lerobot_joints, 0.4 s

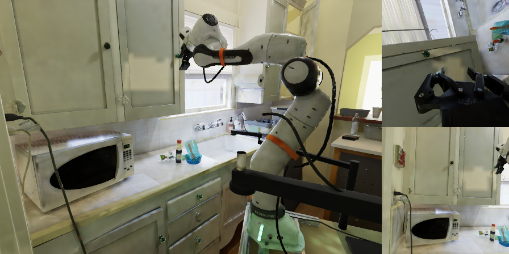R joints -9 -30 -10 -110 -37 140 -45, 504 -261 664, 68 -59 -43, -21 40 -89, 75. Camera 8 795 549, 37 -90 -21, -93 -38 0
{"j1.pos": -8.9, "j2.pos": -30.2, "j3.pos": -9.8, "j4.pos": -109.9, "j5.pos": -37.2, "j6.pos": 139.5, "j7.pos": -44.8, "grip.pos": 85}

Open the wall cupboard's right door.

{"j1.pos": -5.3, "j2.pos": -21.7, "j3.pos": -21.1, "j4.pos": -100.1, "j5.pos": -36.6, "j6.pos": 153.2, "j7.pos": -59.6, "grip.pos": 85}
